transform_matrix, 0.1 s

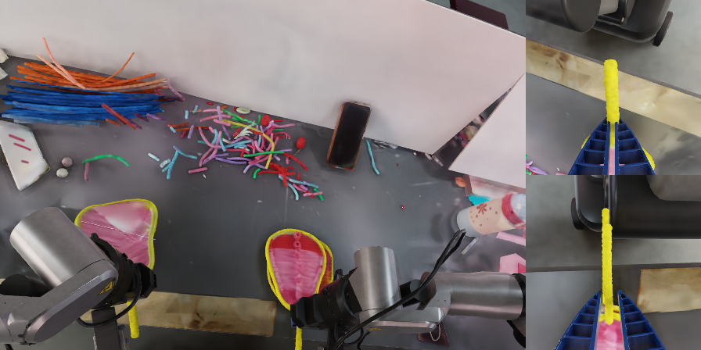R 153 -117 36, -18 3 -98, 0 100 3, 21. L 171 242 83, -4 -28 -96, -30 92 -25, 5. Camera 105 243 865, 40 -27 -88, 7 -95 32
right matrix: -0.984 -0.003 -0.178 0.153 -0.008 1.000 0.029 -0.117 0.178 0.030 -0.984 0.036; gripper: 0.021
left matrix: -0.953 -0.302 -0.039 0.171 -0.280 0.919 -0.279 0.242 0.120 -0.255 -0.960 0.083; gripper: 0.005

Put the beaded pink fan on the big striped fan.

right matrix: -0.984 -0.001 -0.177 0.153 -0.006 1.000 0.029 -0.117 0.177 0.030 -0.984 0.036; gripper: 0.022
left matrix: -0.962 -0.270 -0.049 0.175 -0.246 0.927 -0.284 0.211 0.122 -0.262 -0.957 0.084; gripper: 0.000
